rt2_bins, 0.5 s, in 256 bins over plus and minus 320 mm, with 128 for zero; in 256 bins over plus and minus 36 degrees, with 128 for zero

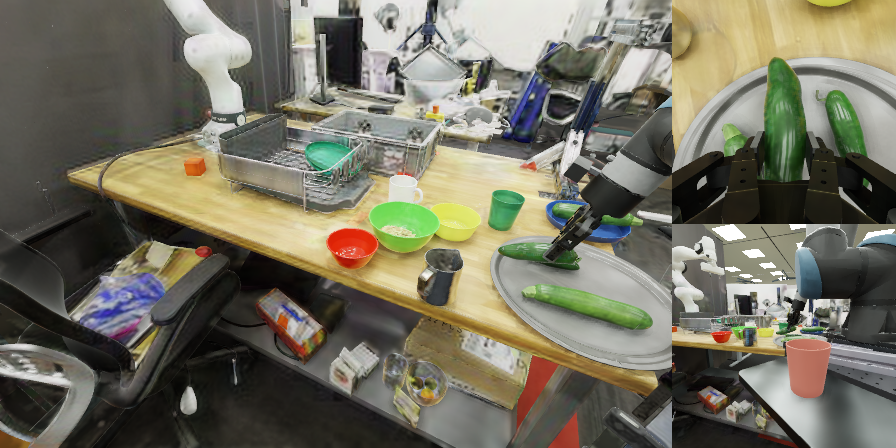R 429 -92 81, 22 23 -95, 38 -91 -14, 33. Camera 181 519 454, 74 -39 -54, -46 -89 2

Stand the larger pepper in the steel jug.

0 129 129 139 96 191 121 255
